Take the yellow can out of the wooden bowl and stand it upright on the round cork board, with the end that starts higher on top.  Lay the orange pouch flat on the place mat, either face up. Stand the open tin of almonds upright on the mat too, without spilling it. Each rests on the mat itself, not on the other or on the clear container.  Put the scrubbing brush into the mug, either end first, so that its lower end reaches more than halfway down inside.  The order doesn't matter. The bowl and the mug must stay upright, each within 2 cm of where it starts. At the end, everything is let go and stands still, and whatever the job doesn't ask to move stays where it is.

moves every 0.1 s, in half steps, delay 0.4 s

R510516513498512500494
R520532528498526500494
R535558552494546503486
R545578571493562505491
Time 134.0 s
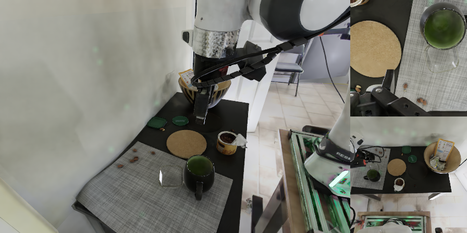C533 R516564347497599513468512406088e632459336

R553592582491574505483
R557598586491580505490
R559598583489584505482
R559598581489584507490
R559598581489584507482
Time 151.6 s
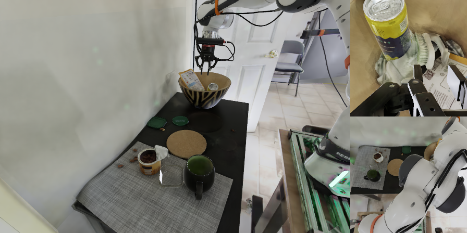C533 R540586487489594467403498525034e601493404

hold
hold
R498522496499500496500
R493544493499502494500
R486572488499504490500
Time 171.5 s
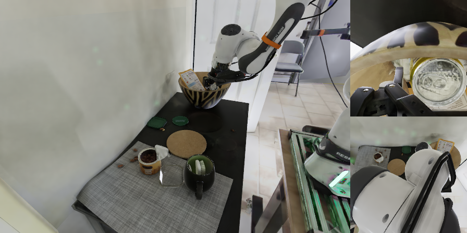C533 R550599465499589545404512474070e612467376

R494506503502502502460
R494506501502502502460
R494506501500502502460
R496506501500502500460
R496506501500500500460
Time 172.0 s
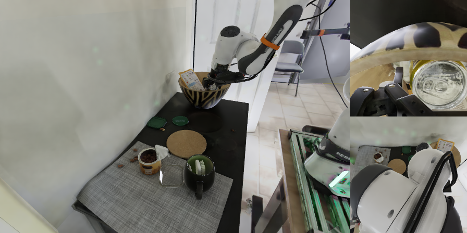C533 R549601466499589545404512474069e612468378

R496504501500500500460
R498504500
R498504500
R498504500
R498504500
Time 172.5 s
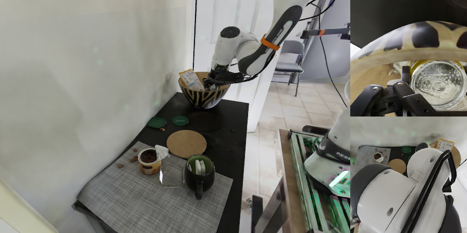C533 R549601466499589546404512475058e611468378

R498504500
R498504500
R498504500
R498504500
R498504500
R498504500
R498504500
R498504500
R498504500
R498504500
R498504500
R498504500
R498504500
R497484492
R498464484
R498434472
R499404460
R503366443
R515340430
R528322420503498494490
R538316415503498494490
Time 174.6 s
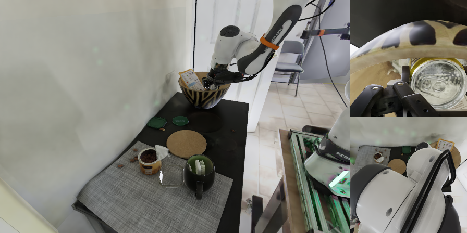C533 R548599466498589545404510476058e612467376

R525332392497492492490
R508352374493484491490
R477410350482472488490
R451458337476462485490
R434500331470454486490
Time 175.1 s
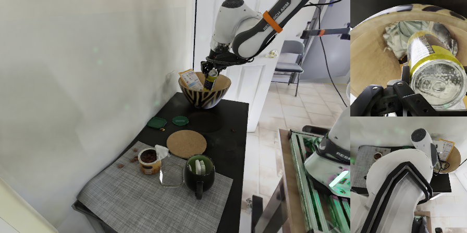C533 R544575458497590544403509475058e618461358

R425522334466452484490
R419528341464450484490
R412526348464450484490
R407534356464452486490
R406542363464454486490
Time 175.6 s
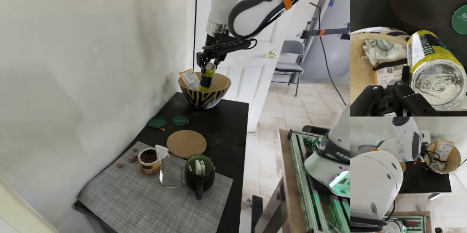C533 R533564432495594533410511457058e624459344

R419566383468460488490
R433586402472464489490
R455600433479474493490
R470608457483482496490
R483586478490488499490
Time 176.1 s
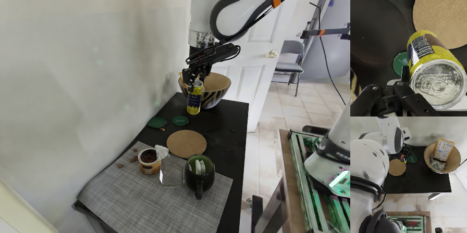C533 R516573404497599513427506432058e617460348

R491564491494492501490
R496526499498494502490
hold
R501482504
R502474504
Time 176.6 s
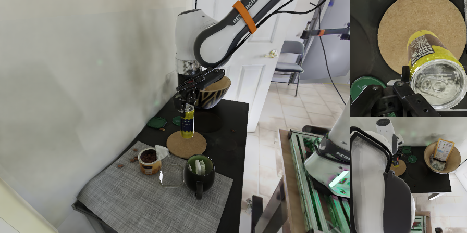C533 R509594393501600502435502424058e604464358

R504474503
R506478503
R510482501
R512488498
R514494496
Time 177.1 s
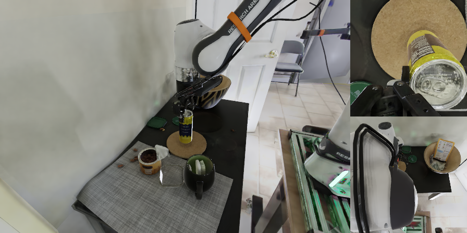C533 R508599393500600501436501423058e600466361

R514500496
R512502497
R508502497
hold
hold
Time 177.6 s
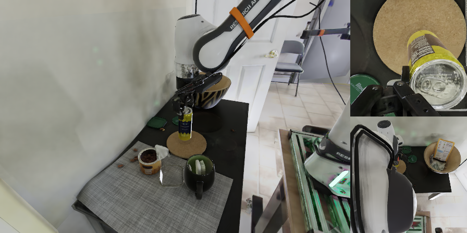C533 R507596394499600502437501422058e602465359

hold
R496500499
hold
hold
hold
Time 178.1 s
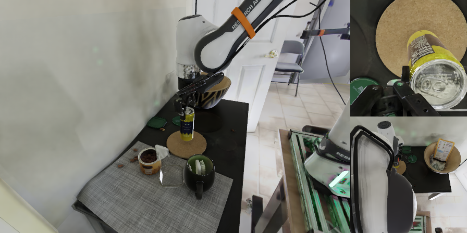C533 R509596393500600502437501422058e603465359

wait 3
R496508501
R496516501
R496518501
R496524501498500498490
R496528501
R494532501
R492532501
R490532503
R487528506
R487524506
